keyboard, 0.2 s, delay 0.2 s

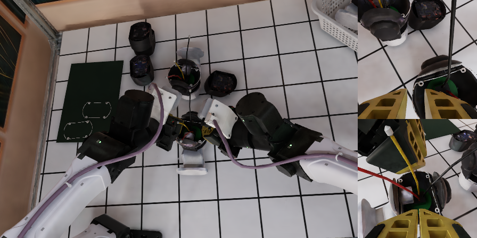R -84 734 276, -80 50 34, 39 1 92, 0. L -168 744 311, 33 77 55, 86 -1 -51, 14. Camera 877, -19 91 38, 98 20 0

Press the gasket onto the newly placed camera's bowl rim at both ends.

R> r1 L> x1
